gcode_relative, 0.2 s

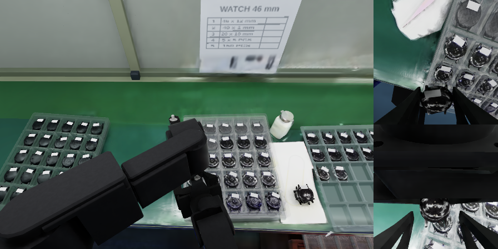R 500 38 83, 82 29 -49, 34 -94 1, 63. L 532 51 85, 0 1 -100, 34 -94 -1, 44. Camera 287 28 670, 55 4 -84, 3 -100 -3

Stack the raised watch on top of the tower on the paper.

T1 G91 G1 X4.5 Y3.3 Z0.2 A0.0 B0.0 C0.0 S63.8
T2 G91 G1 X0.0 Y0.0 Z0.0 A0.0 B0.0 C0.0 S37.8
